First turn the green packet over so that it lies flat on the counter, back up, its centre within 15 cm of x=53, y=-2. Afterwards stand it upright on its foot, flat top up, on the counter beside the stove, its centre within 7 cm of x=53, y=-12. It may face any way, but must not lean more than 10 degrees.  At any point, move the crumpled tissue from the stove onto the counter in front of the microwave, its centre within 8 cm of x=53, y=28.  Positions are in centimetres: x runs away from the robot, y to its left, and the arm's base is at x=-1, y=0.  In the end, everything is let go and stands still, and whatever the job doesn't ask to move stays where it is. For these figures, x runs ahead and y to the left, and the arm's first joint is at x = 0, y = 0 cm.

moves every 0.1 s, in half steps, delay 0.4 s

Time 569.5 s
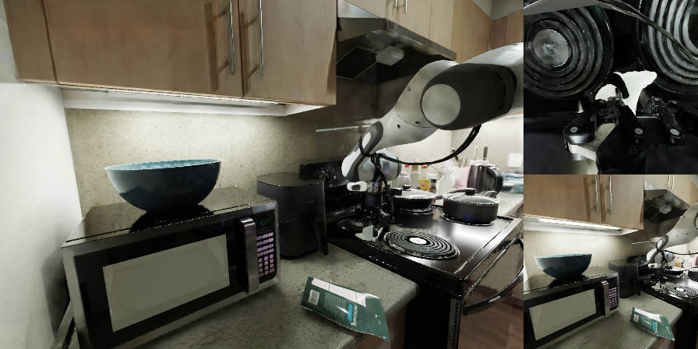C508 R607595450500600498545499411029e599481342

R503510497
R503510497
R503510497
R503510497
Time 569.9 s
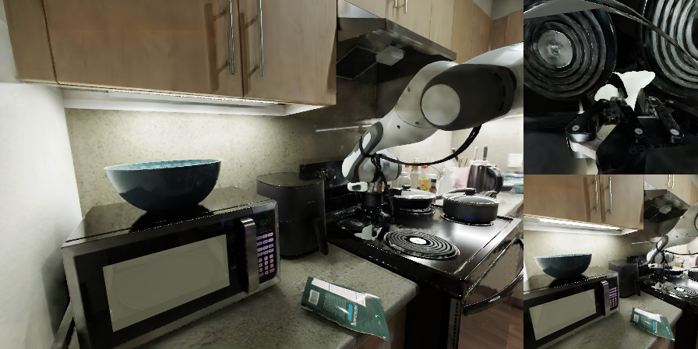C508 R607596451500600500547500412029e599481343

R503510497
R503510497
R503510497
R503510497
R503510497
R503510497
R503508497
R503508497
R503508497
R503510497
R503508497
R503508497
R503508497
R503508497499500499528
R503508497499500499528
R503508497499500499528
R503508497499500499519
R499506499499500499510
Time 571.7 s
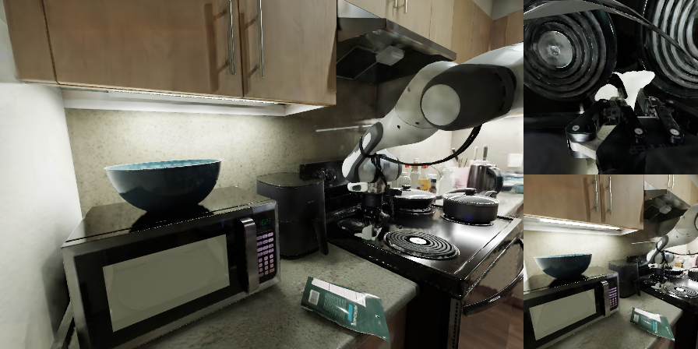C508 R607596451499600500547500411029e599481343

hold
hold
hold
hold
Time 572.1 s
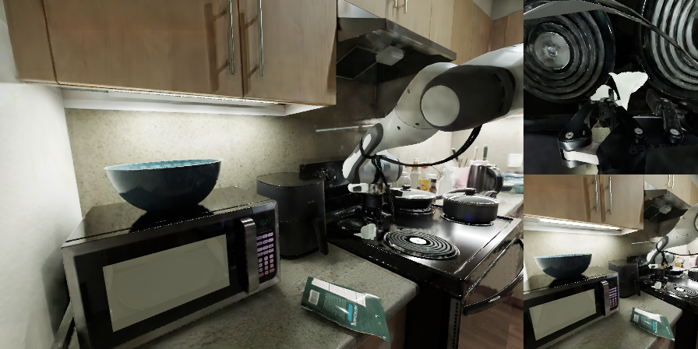C508 R608597451500600500546500411057e599481343

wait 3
R501500504
R506502508
R509502508
R509502508
R507502510
R507502510500500500460
R506502508500500500460
R506500508500500500460
R499488510500500500460
R497486509500500500461
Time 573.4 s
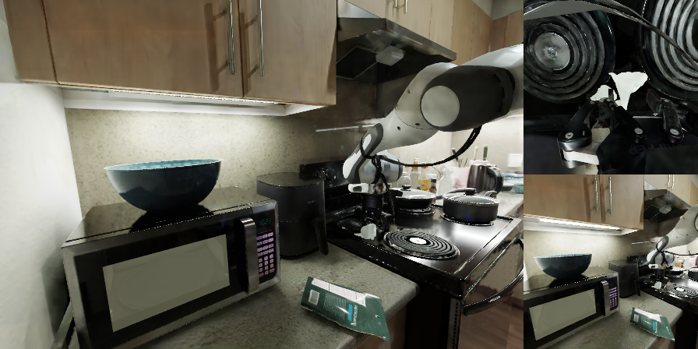C508 R608597451500600500547500412054e599482343

R494486506500500500461
R496488501499500501461
R497490497
R497492494
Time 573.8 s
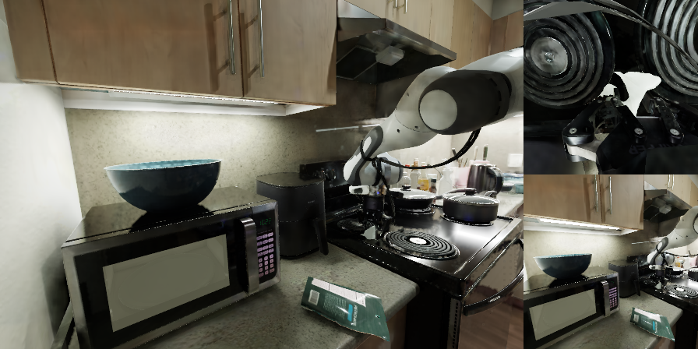C508 R609599452500600500547500412040e599483344

R500494494
R499496496
R499498496
R499498496
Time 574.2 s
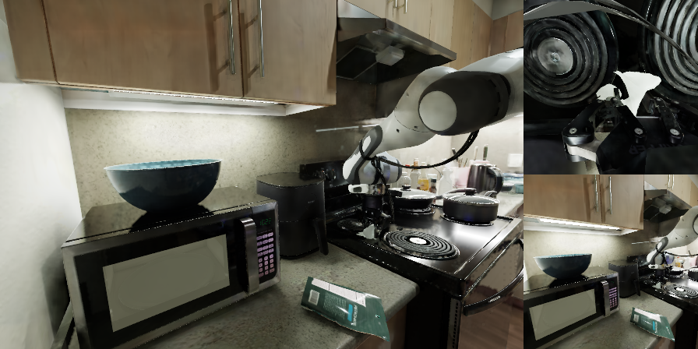C508 R609598453500600500547500412040e599483344

R500498497
R500498497
hold
hold
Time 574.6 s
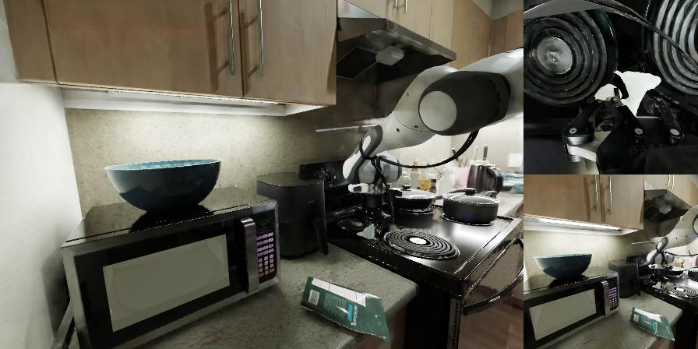C508 R609597452500600499547499412040e600482344

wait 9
R499462493
R496422490
R481400476500504500490
R471392461500506497490
R454418441501510496490
R443448427500512494490
R439472420500512494490
R461490440500510494490
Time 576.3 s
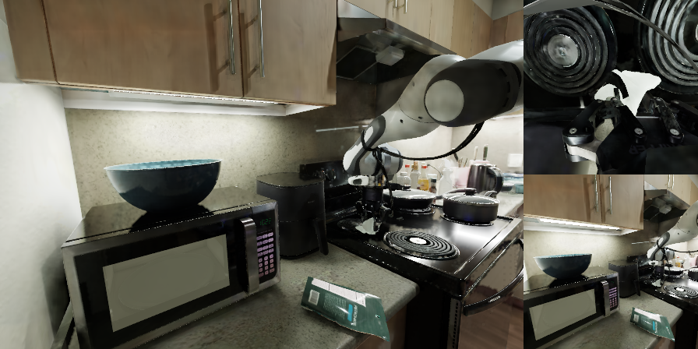C508 R607588452498600499546500411040e600478341

R464492445503510494490
R464492448504512493490
R456490442504514493490
R461490454506510494490
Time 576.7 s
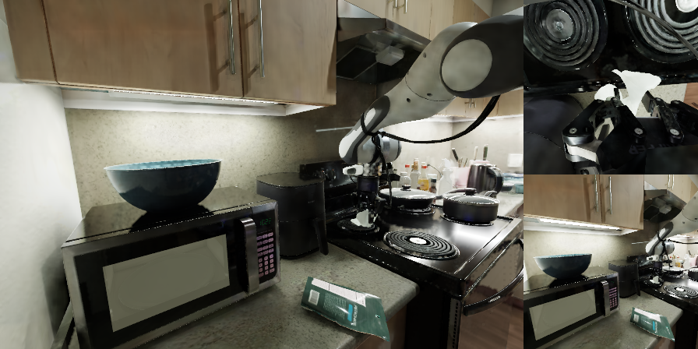C508 R597579442497600498542499409040e599470332

R457488452507510493490
R457488449508512494490
R451488444508514494490
R460490455507512496490
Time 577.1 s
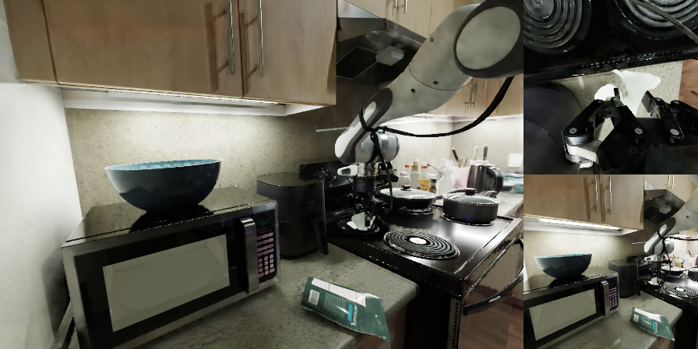C508 R588578432498600496536497407040e598465325

R459492454507512496490
R456496454507512496490
R450498448507514496490
R460498461507512496490
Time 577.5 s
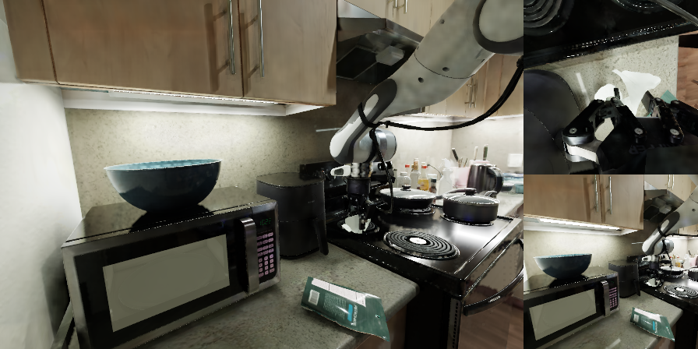C508 R581577425498600497532497405040e597461320

R456500459507512496490
R454502458508512497490
R446504452508514497490
R457504464508512497490
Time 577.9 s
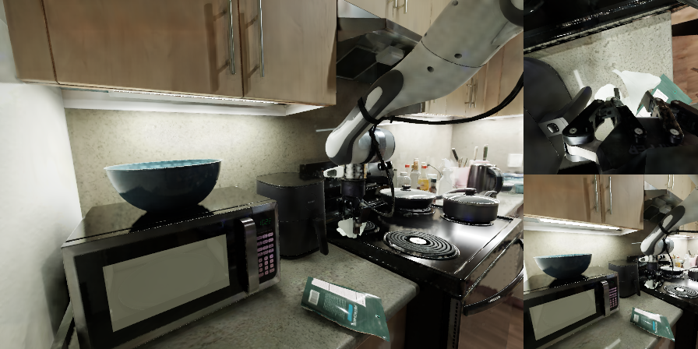C508 R572576416498600496526497404040e598458314

R452504461508512497490
R450504459508512497490
R443504452508514497490
R452502464508510497490
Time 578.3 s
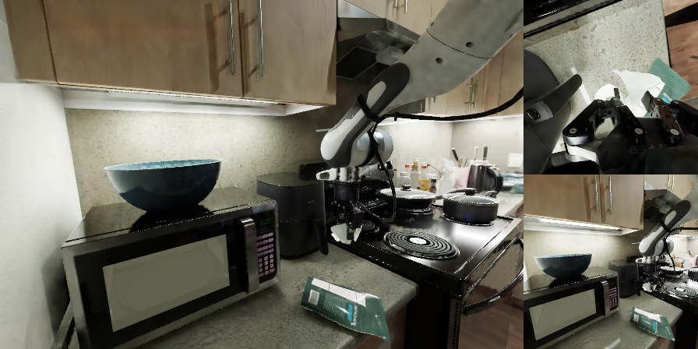C508 R563577406499600496520496402040e598456309

R450502462508512497490
R447502462508512497490
R440504455510514499490
R450504468508512500490
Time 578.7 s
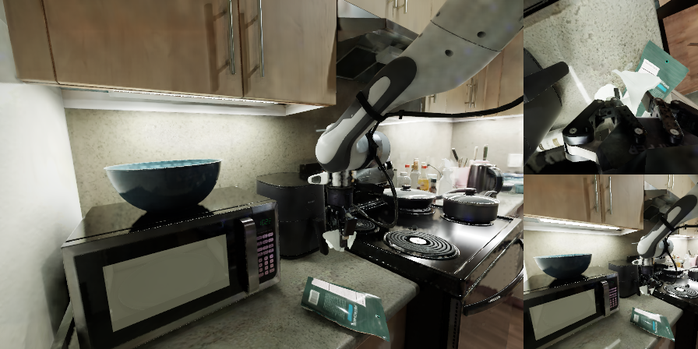C508 R554578397499600496514496401040e598454306

R449504464508512500490
R447504462507512499490
R439504457508514497490
R447504468510512499490
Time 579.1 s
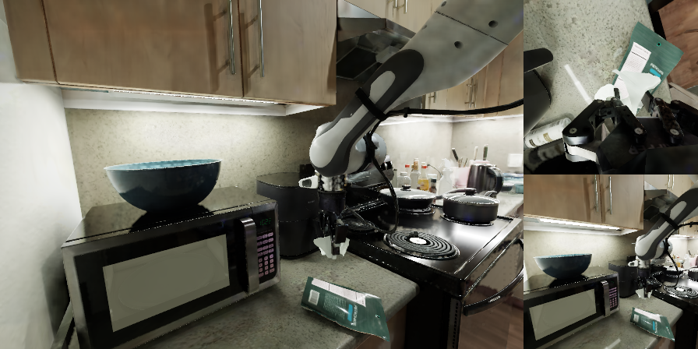C508 R546579389500600496508496400040e598454303

R446506467508512500490
R443506464508512500490
R437506458508514500490
R447504468508512500490
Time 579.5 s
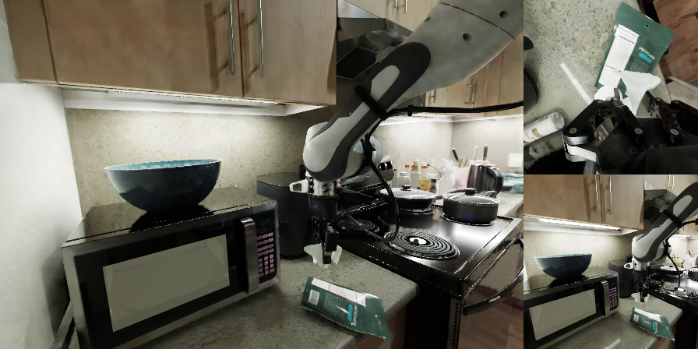C508 R538580380500600496503496400040e598453301

R445506465508512500490
R442506465508512500490
R435508458508514500490
R446506469508510500490
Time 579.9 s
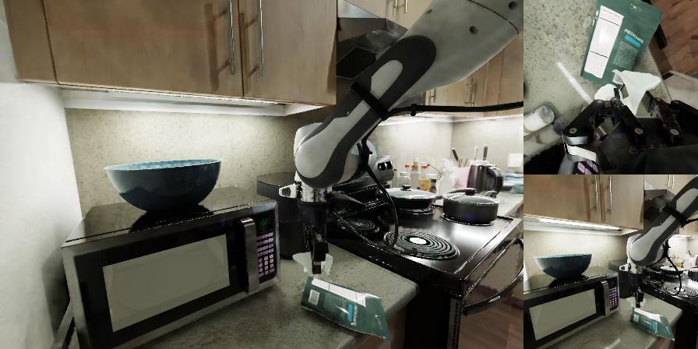C508 R529581372500600496497496400040e596453299

R443512469508510500490
R440516469508512500490
R430520465507514499490
R442520476507510499490
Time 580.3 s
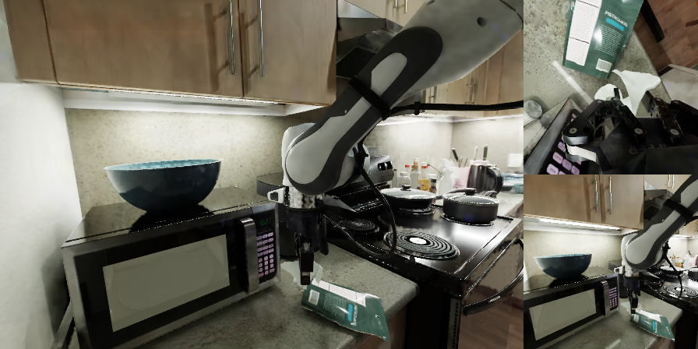C508 R521581363500600496491496400040e595453297

R435534481507508499490e455520509
R429544486508508500490
R424554487508506500490
R421564489507504499490
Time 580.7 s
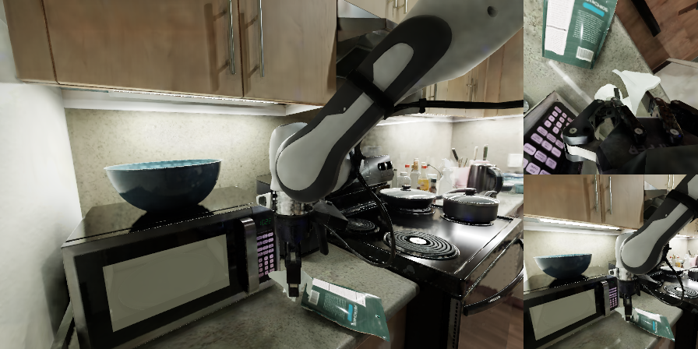C508 R515582356500600496487496401040e593453296

R416572491507504499490
R415576492507504499490
R417578494506504500490
R421574495506502500490
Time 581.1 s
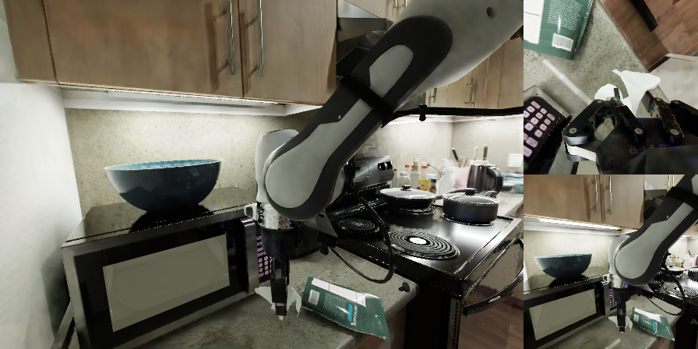C508 R506587347500600497484497401040e588455296

R428566499
R438558503
R449544509
R456540513503504503490
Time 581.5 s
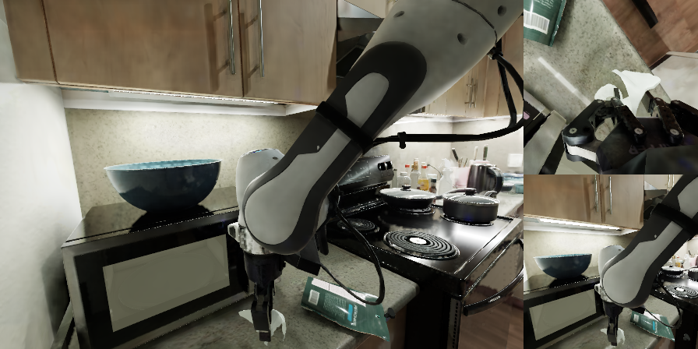C508 R498596343501600498484498401040e580460297

R463538514504504504490
R466536514504504504490
R468538513
R468536513
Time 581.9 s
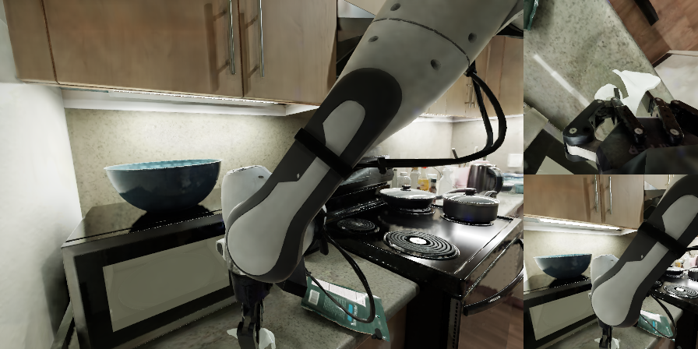C508 R494601341502600498484498401040e575463297

R468536513
R468536513
R470532513
R472526514504502501519
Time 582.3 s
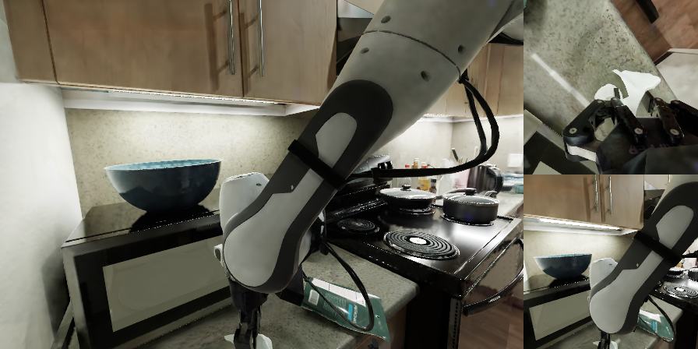C508 R492604340501600498484498401040e572465298

R473522516504502501519
R475518517504502501519
R476516516504502501512
R476516516
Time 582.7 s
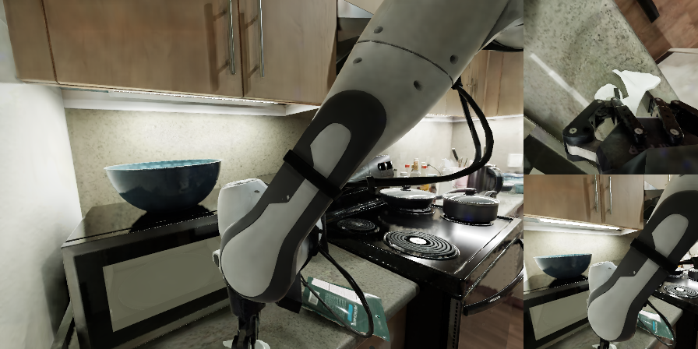C508 R492607340501600498484498401040e571466298

R480516514
R486514511
R493508507
R497502506
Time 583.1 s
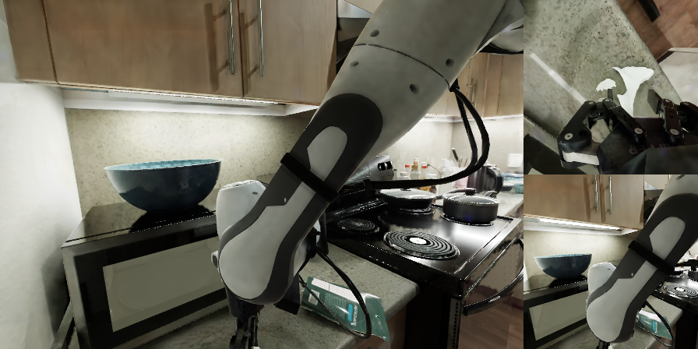C508 R490607340501600498483498401059e570467298

R501496501
R503494500
R504494499
R504496499
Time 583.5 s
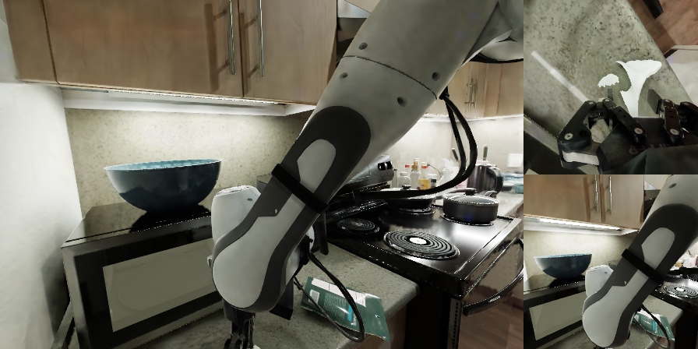C508 R488610342501600500483500401059e568469299

R504496496
R504496496
R504496496
R504496496
R504496496
R504496496
R506496497
R506496497
R506498497
R506500497
hold
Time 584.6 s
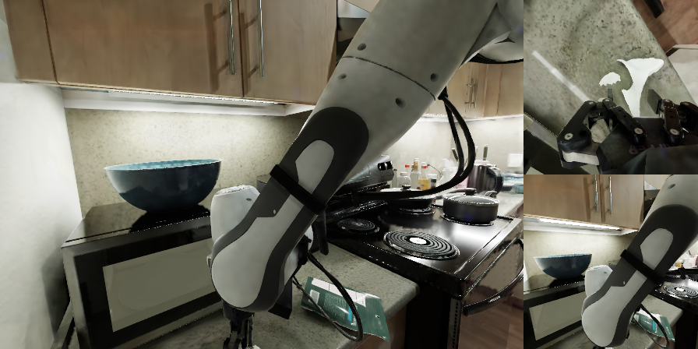C508 R488609342500600500483500401059e567469299

hold
hold
hold
hold
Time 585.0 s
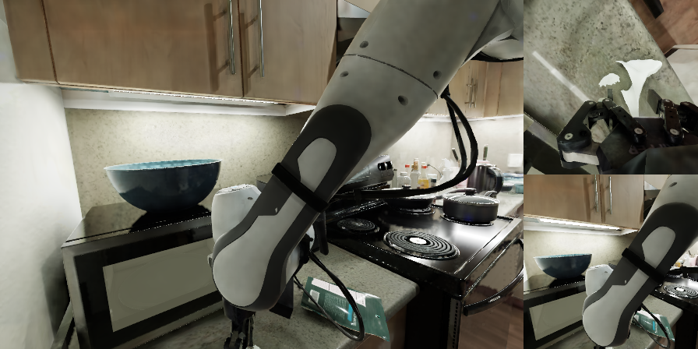C508 R489609342500600500483500401059e568469298

R499464501
R501428501
R521412501508500497500
R542412502517500494500
R576438502528502491500
R598466498537504488500
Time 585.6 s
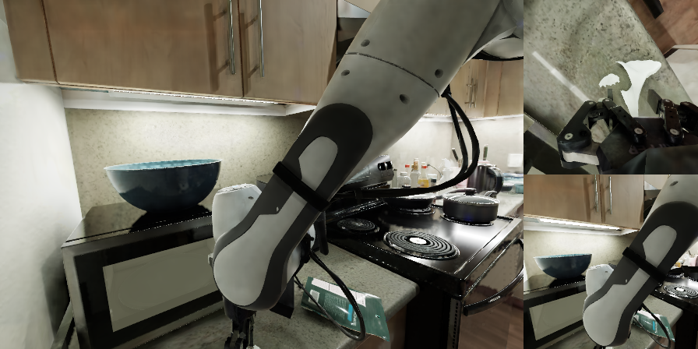C508 R488607342500600500483500402059e570467297

R588488496531504491500
R586496498534502494500
R588498502537502494500
R575496506534502497500
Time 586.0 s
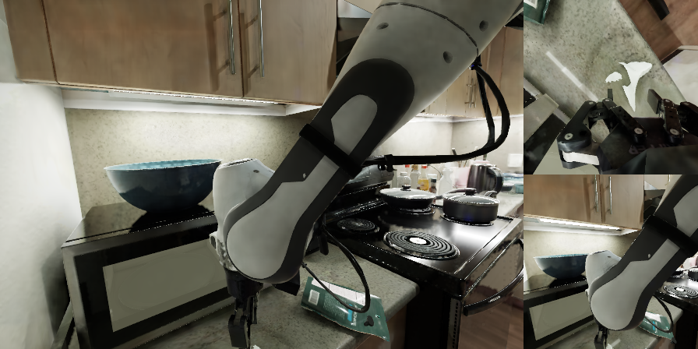C508 R495596343503599511483511402059e577461294

R578494504534502497500
R582492505537502497500
R569492506533502498500
R576492505535504495500
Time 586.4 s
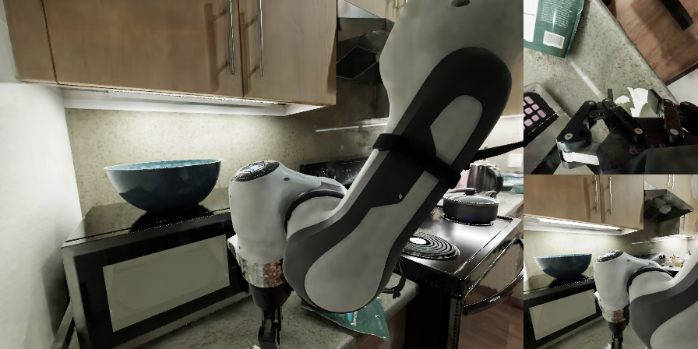C508 R508596343508596528483529406059e583456290

R582488508538504495500
R571486511534504494500
R575486512537504494500
R579484516541504493500
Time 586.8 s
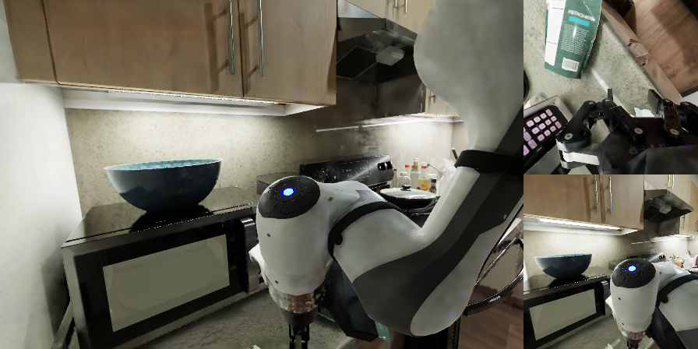C508 R519596342511590543483544412059e589454288

R567484518537502494500
R569496518538502495500
R571504522541502495500
R561506524538502495500
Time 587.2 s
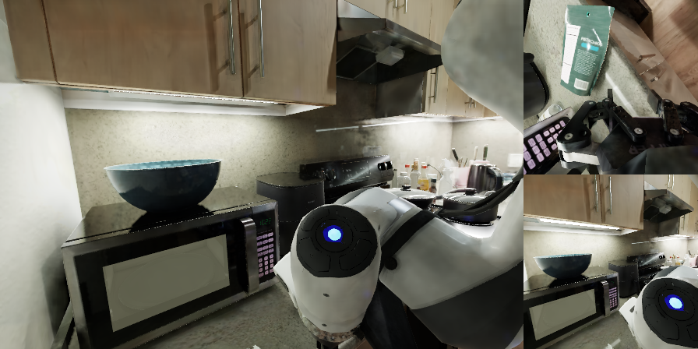C508 R530597342514582555483557419059e592452287

R560520525540500494500
R557532528541500493500
R553540529541500493500
R553548535541500493500
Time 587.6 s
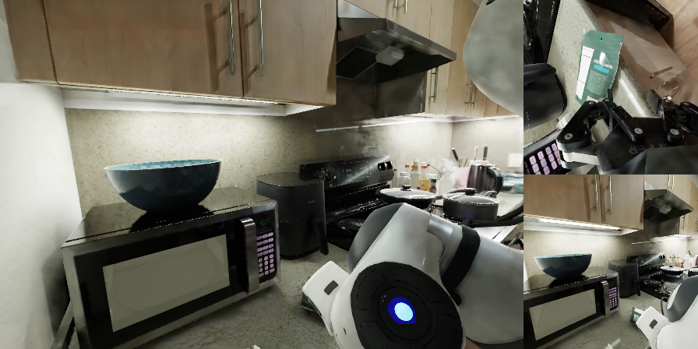C508 R544598343519570568484571431059e592452286

R550550541541498493500
R537544542537496494500
R523534554530496496500
R509524559523494497500e426550498
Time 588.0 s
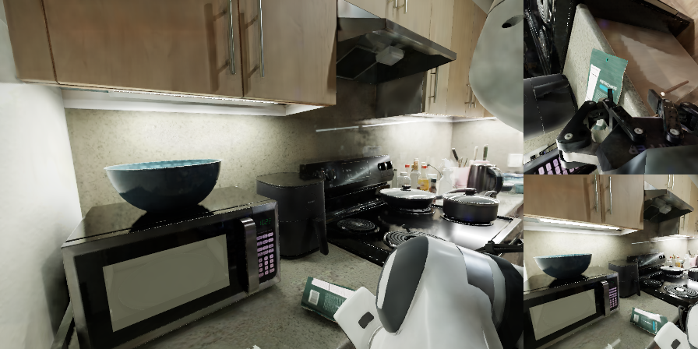C508 R554602344522561576485580441059e587454283

R496516564517494500500e444542509
R489510557513496501500
R485508552510496501500
R483506548508496500500
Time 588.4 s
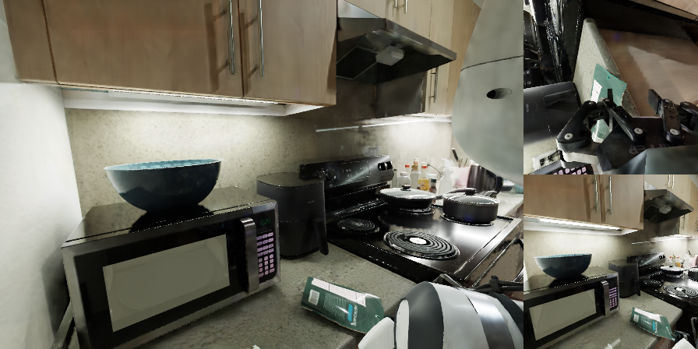C508 R564609348525549584488587453059e574461280

R483504545508496500500
R483504545507496501500
R485504544507496501500
R485506544506496500500
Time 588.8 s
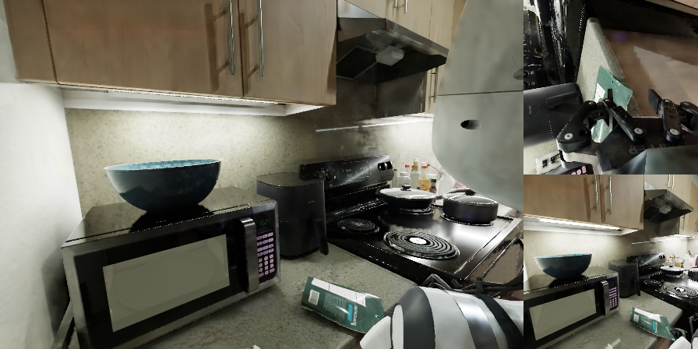C508 R566610353524547585488588455059e571463281

R486506543506496500500
R483508537504496501500
R482508530
R480510526
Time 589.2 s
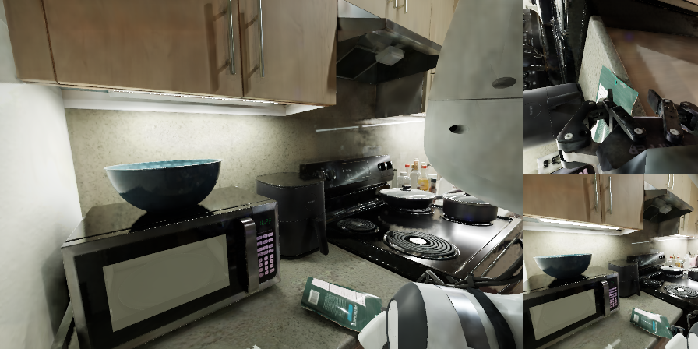C508 R566609355524546585489589456059e570464282

R480510523
R480510523
R480510523
R485510519
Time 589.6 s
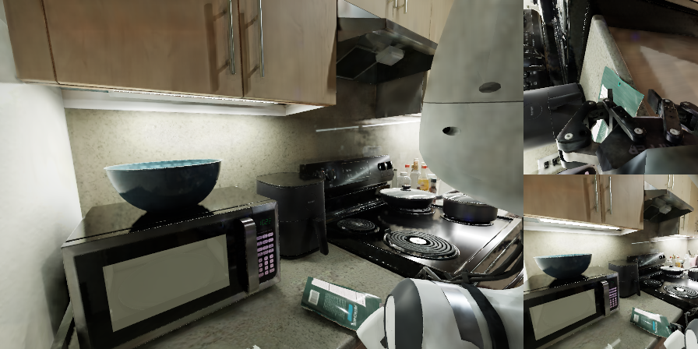C508 R567609358525545586489589456059e570464283

R490508513
R494504506
R497502503
hold
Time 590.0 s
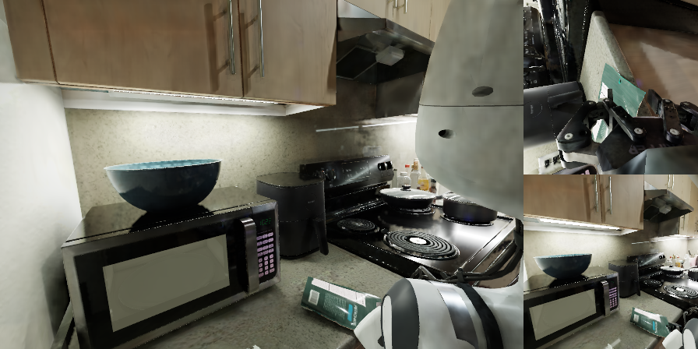C508 R565610359523545586489589457059e569465283

hold
R501496496
R501496496
R501496496
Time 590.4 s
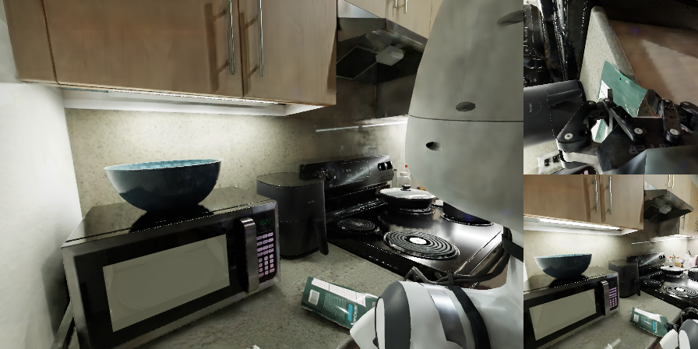C508 R564611361523544587489590457059e567467283

R501496496
R501496496
R501496496
R501496496
R501496496500500500460
R501496496500500500460
R503496497500500500460
R503498497500500500460
R501498499500500500465
R500498500500500500475
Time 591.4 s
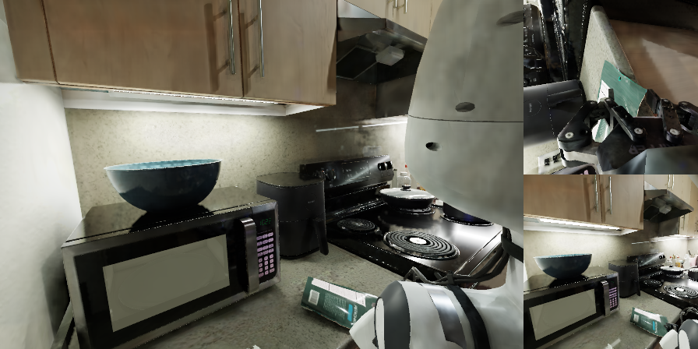C508 R564611361523544587489590457046e567467283

R499500499500500500482
R500500500501500499483
R500502500501500499484
R500502500501500499485
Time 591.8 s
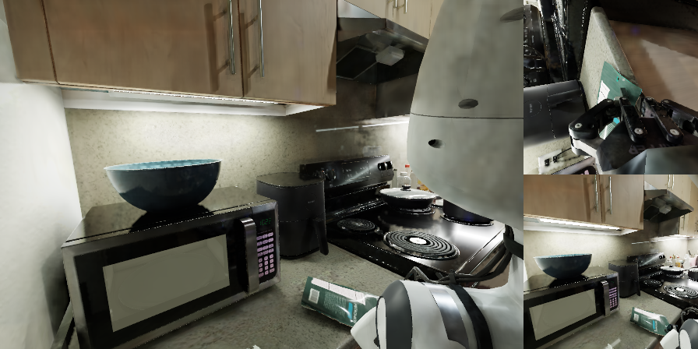C508 R564610360523544587488590457017e568466283

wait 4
R500470500500500497490
R500438503500498494490
R500414508498496484490
R502398513496494473486
R504396518493492462489
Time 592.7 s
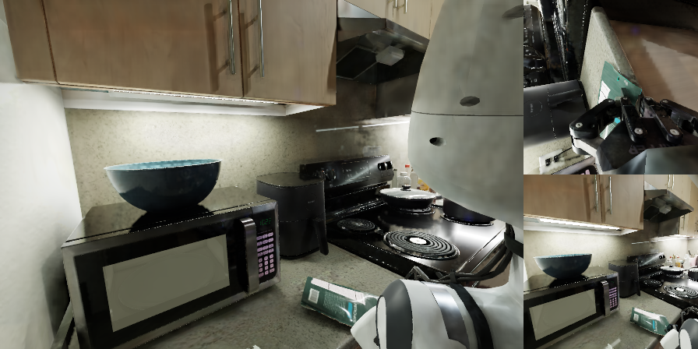C508 R564610360523544587488590458016e569465283

R507398524491490455491
R510400530493488451492
R510402532494488449493
R512408534495488448493
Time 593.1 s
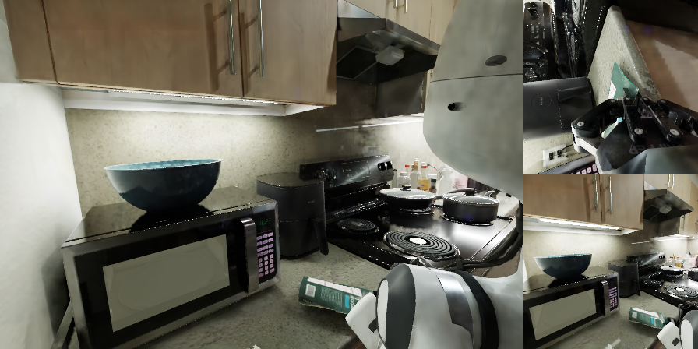C508 R563599363524541588500591458009e577460284

R510410535495490448493
R509416537495490448494
R507420538495490448494
R506424540497488446494
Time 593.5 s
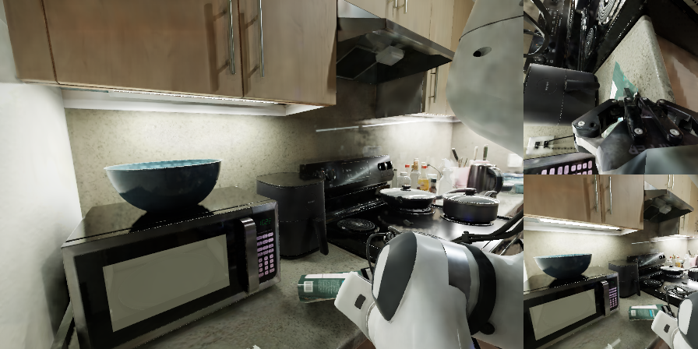C508 R563588367528537589526586456007e588454287

R503424542498488448494
R500428545498488448494
R496430550498486448494
R495436551498486448494
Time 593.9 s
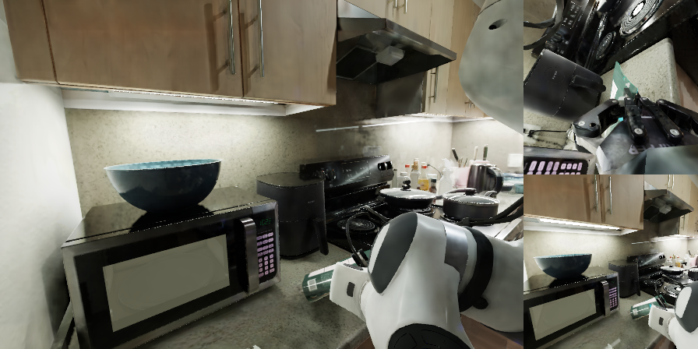C508 R564579371531531590552574457007e594452288

R495440554500486449494
R496444555501486448494
R496446555501486448494
R498450557501486448494
